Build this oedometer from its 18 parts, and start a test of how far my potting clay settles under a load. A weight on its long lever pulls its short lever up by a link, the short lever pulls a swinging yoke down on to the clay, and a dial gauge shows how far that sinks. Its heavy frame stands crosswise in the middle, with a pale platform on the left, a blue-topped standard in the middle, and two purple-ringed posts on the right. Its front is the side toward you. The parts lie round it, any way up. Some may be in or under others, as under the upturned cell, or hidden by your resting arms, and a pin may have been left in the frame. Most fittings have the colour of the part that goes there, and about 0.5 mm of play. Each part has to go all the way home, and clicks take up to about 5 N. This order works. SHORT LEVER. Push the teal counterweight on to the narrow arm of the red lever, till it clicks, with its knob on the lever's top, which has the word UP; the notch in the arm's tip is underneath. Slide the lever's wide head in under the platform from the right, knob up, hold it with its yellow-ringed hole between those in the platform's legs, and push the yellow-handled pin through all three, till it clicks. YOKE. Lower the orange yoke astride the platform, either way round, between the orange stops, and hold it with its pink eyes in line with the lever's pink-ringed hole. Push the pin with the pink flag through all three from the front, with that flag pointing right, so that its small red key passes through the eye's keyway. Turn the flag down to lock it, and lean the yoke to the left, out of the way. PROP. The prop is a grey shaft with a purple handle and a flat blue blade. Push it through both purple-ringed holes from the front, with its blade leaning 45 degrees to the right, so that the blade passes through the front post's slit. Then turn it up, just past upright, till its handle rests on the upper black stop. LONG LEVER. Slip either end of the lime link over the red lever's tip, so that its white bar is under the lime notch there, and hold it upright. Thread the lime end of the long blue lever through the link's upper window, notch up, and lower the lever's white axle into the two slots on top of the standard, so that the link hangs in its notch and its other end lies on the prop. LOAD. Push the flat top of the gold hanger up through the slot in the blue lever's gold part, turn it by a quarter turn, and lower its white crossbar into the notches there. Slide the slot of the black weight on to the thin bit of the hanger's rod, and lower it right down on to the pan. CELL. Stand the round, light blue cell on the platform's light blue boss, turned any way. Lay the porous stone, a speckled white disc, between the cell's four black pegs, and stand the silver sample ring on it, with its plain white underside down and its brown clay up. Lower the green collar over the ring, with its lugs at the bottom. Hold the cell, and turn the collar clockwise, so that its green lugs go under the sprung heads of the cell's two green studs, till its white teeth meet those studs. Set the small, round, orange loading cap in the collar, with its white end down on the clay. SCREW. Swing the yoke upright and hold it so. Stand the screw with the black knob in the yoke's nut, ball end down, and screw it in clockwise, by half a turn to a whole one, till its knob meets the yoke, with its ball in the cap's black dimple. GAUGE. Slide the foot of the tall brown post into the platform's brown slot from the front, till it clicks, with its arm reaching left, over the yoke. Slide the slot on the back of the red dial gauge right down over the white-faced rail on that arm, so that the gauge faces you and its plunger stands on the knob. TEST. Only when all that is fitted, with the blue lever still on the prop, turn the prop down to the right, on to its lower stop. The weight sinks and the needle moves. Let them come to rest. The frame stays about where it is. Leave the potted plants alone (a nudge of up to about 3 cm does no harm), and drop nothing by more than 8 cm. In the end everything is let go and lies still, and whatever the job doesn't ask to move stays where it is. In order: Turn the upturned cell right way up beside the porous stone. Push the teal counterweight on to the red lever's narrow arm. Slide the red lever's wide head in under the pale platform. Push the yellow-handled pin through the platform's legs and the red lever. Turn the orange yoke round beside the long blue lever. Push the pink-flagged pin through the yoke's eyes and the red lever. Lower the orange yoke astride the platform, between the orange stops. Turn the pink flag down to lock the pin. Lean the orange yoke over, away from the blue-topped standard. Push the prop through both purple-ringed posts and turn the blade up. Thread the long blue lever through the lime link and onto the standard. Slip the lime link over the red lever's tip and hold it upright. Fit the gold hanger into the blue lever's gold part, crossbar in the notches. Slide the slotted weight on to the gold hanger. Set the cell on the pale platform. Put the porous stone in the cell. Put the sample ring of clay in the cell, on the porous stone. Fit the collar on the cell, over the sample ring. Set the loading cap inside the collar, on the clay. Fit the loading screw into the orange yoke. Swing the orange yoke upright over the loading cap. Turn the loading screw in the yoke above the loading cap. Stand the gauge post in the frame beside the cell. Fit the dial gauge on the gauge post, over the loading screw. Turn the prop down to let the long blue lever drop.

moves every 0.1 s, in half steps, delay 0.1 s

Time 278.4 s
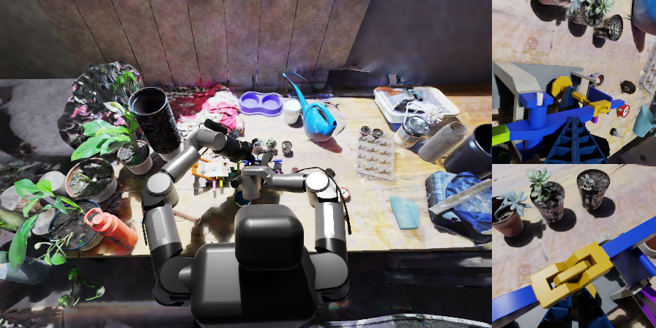C559 R529773408531570564590501456005e565700344 L513750407562576519573435523000e435693339

R500494502
R500492502
R500490502
R501488504
R501486504
